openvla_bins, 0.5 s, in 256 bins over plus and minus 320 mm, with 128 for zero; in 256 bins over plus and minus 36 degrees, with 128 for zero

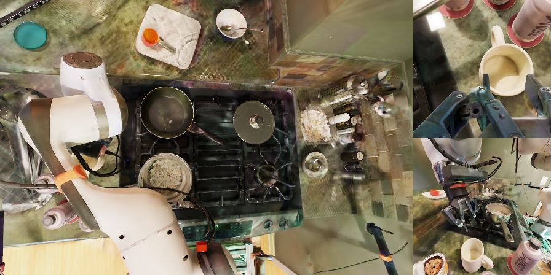R -373 38 689, -37 58 73, -92 -34 -20, 46. Camera 929, 23 -13 -96

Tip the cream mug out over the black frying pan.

131 128 134 138 133 119 132
